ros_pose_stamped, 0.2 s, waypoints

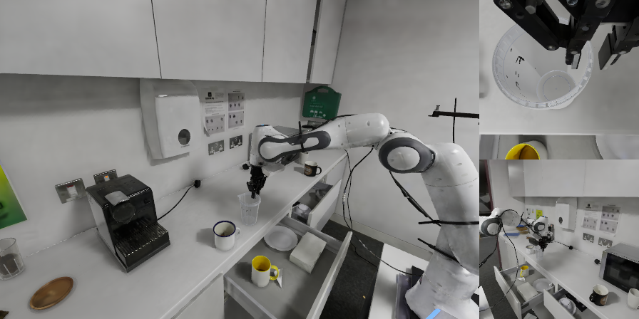R 702 115 120, -2 10 -99, -1 -99 -10, 27. Camera 247 785 628, 60 -71 -37, -76 -65 1
pose: {position: {x: 0.7022, y: 0.1148, z: 0.1196}, orientation: {x: -0.999, y: 0.007, z: 0.008, w: 0.050}}
gripper: {position: 0.0273}

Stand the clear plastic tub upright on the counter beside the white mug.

pose: {position: {x: 0.7021, y: 0.1145, z: 0.1246}, orientation: {x: -0.999, y: 0.007, z: 0.006, w: 0.050}}
gripper: {position: 0.0497}
